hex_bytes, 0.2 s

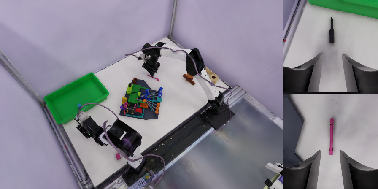R 80 998 854, -19 97 13, 52 -1 85, 39. L -342 1011 430, -69 50 52, 61 1 79, 43. Camera 1055, 0 83 55, 100 0 0

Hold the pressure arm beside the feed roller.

8008008008008008008B28078018007F87FE7FD7F3
